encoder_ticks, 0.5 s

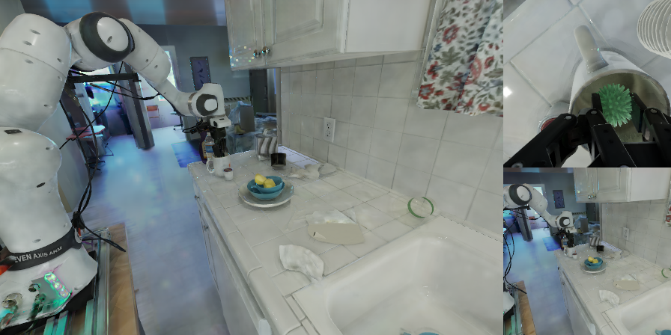R joints 38 35 -10 -96 7 132 69, 591 334 76, 0 0 -100, 68 73 0, 31. Camera 217 -603 439, 46 80 -39, 85 -52 -7
2479,2450,1938,951,2133,3546,2831,31

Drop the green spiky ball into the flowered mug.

2478,2453,1938,959,2134,3540,2824,0
